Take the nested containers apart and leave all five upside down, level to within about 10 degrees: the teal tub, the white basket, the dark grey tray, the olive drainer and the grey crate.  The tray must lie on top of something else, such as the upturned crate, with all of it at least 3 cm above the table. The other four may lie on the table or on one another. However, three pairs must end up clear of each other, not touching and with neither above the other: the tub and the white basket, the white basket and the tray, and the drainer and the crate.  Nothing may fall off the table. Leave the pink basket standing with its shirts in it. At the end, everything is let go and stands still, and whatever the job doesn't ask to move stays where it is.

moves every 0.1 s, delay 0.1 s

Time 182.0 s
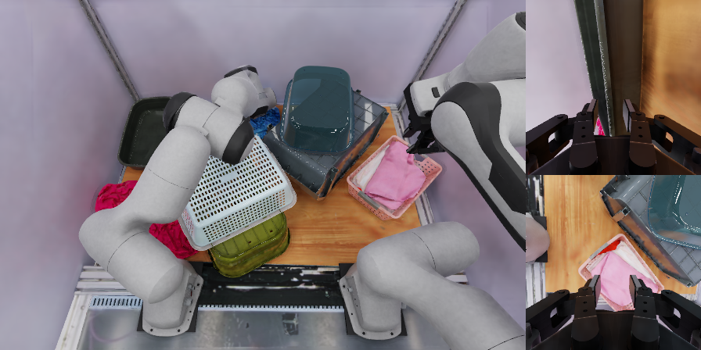C560 R586641352494598516494483598034e603607226 L428722431406525475528596492030e467632357

L500498512511506511500
L500499513512506511500
L500500511510505509500
L500500509507504506500
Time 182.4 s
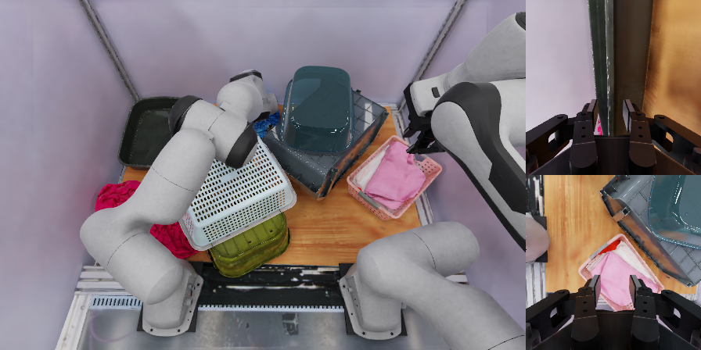C560 R586641352494598516494483598034e603607226 L427722433404518480519598499030e469634357

L500498507505503504500
L500497506504502502500
L500495506504502501500
L500495505503502501500
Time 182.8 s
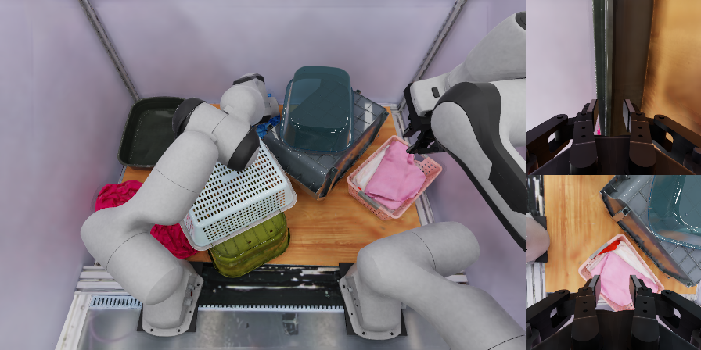C560 R586641352494598516494483598034e603607226 L427723434403516482516599501030e470636356

L500497504503502501500
L501499502
hold
L499502499
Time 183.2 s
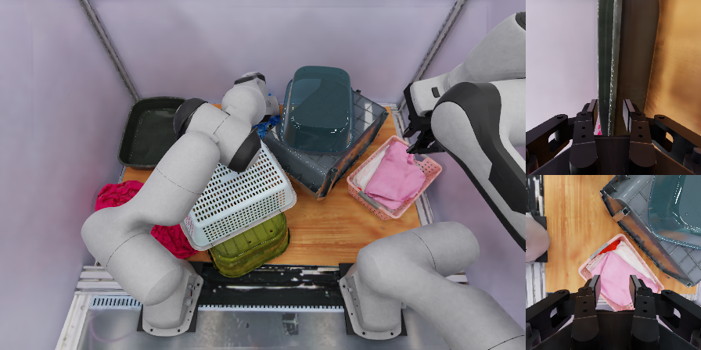C560 R586641352494598516494483598034e603607226 L428721436403516484516599503030e471636356

L498502498
L497502498
L498501498
L499500498
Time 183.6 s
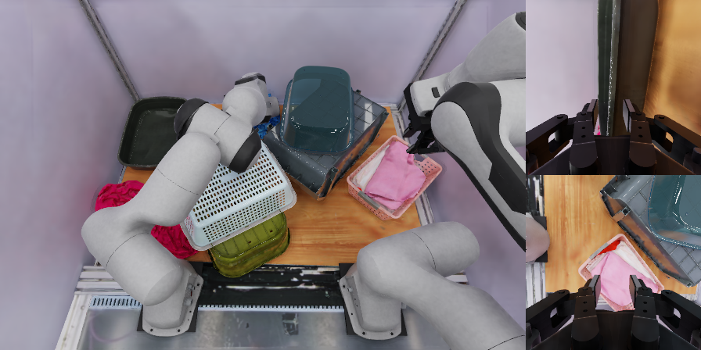C560 R586641352494598516494483598034e603607226 L427722435403516484515599503030e471636356

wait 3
L496501499
L492503498
L492502498
L490502498
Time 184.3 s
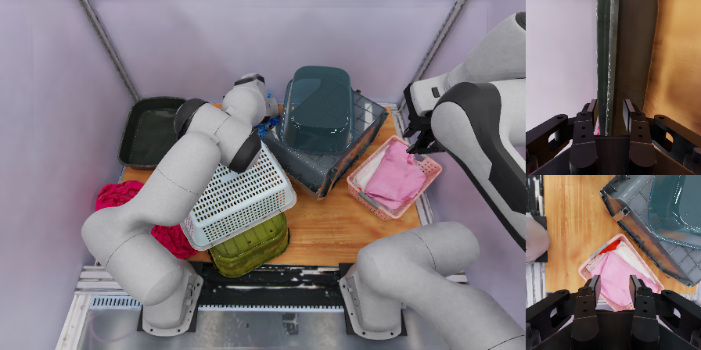C560 R586641352494598516494483598034e603607226 L426723435403515484515599503030e471636356

L490501499
L490500499
L490499499
L489499499
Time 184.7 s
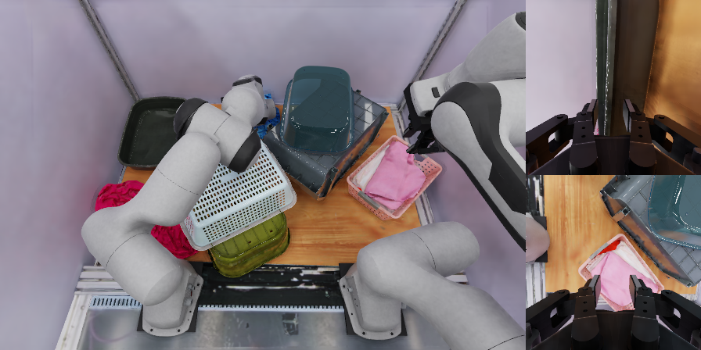C560 R586641352494598516494483598034e603607226 L424724435402515484515599503030e471636356

L489498499
L491498500
L494497499
L496497499
